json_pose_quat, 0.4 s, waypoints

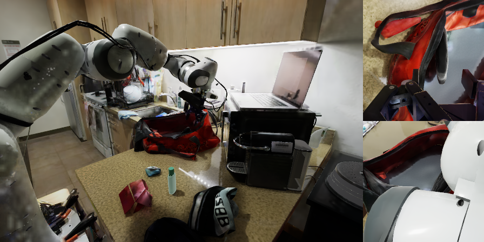R 750 137 197, -4 33 -94, -8 94 34, 62. Camera 93 -515 530, 63 70 -33, 74 -67 -2
{"arm": {"position": [0.750, 0.137, 0.197], "rotation": [0.012, 0.045, -0.984, -0.171], "gripper": 0.062}}

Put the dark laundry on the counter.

{"arm": {"position": [0.761, 0.145, 0.192], "rotation": [0.021, 0.096, -0.976, -0.193]}}
